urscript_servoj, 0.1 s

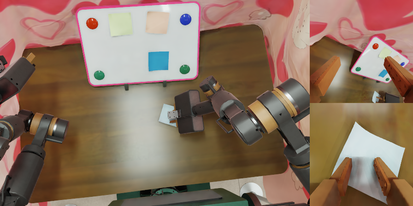R joints 20 121 85 87 -93 -40 40, 332 -57 17, 0 50 -87, 100 0 1, 26. L joints -143 -99 111 -139 -6 143 -58, 480 346 372, 73 -19 -65, 21 -84 49, 53. Camera 199 24 1132, 17 -2 -98, -11 -99 0
servoj([0.3522, 2.1088, 1.4890, 1.5231, -1.6243, -0.7018, 0.7026]) # right
rq_move(162) # right
servoj([-2.5022, -1.7270, 1.9414, -2.4328, -0.1134, 2.4943, -1.0051]) # left
rq_move(68) # left

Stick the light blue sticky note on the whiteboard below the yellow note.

servoj([0.3549, 2.1072, 1.4896, 1.5365, -1.6171, -0.7041, 0.6819]) # right
rq_move(163) # right
rq_move(71) # left
